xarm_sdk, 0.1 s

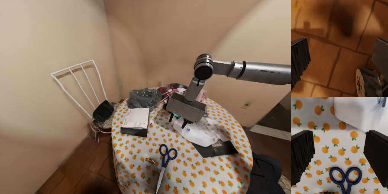R 699 -157 102, 16 4 -99, -48 -87 -12, 58. L 403 448 -398, 23 1 -97, -2 -100 -1, 72. Base. Camera 363 0 511, 80 1 -60, 2 -100 0
right.set_servo_cartesian([699.0, -156.9, 102.1, -173.3, -6.8, -29.4])
right.set_gripper_position(688)
left.set_servo_cartesian([403.2, 448.1, -397.7, -179.2, -13.2, -1.5])
left.set_gripper_position(850)
base.move(0.0, 0.0, 0.0)

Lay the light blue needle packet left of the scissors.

right.set_servo_cartesian([748.7, -180.8, 108.8, -171.1, -10.7, -30.4])
right.set_gripper_position(752)
left.set_servo_cartesian([403.4, 448.0, -397.7, -179.3, -13.2, -1.5])
